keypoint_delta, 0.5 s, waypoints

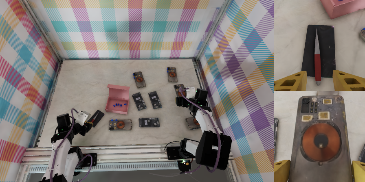R 327 857 465, -14 71 70, 99 3 16, 72. L -282 902 313, 35 72 61, 87 -1 -49, 31. Camera 965, 2 86 52, 100 -2 0

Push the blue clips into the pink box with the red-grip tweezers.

R543538493572506525539503471 L500500500504500498496500502
